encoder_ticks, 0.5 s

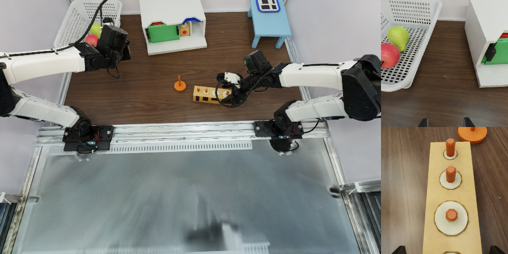R joints 38 65 22 -12 -30 -33, 152 -182 54, 9 68 -72, 99 -15 -3, 74. L joints -44 73 44 -15 -43 -32, 317 255 171, 85 12 -51, 13 -99 -2, 30. Camera -291 -23 746, 39 -1 -92, -3 -100 0
2476,2788,2295,1911,1709,1670,74,1544,2880,2549,1879,1556,1684,30

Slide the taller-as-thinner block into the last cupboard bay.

2477,2837,2256,2016,1713,1678,75,1544,2880,2549,1879,1556,1684,30
